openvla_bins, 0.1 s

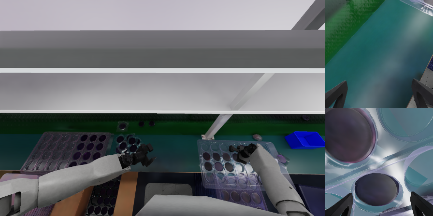R 602 386 912, 1 55 84, 42 -76 49, 74. L -74 306 782, 60 6 80, 56 69 -47, 84. Base. Camera 1012, -1 -56 -83

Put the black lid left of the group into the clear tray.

128 128 128 128 128 129 213 128 128 128 128 128 128 239 128 128 128
